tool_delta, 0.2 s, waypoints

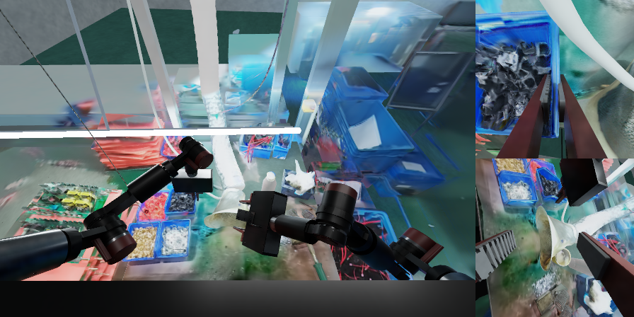R 9 553 237, -49 75 44, 24 -38 90, 70. L -170 708 378, -7 100 -6, 100 8 5, 7. Base. Camera 817, 0 77 64, 100 0 0

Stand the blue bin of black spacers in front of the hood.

R500500500500500501501 L480500492499500498493 B500500500
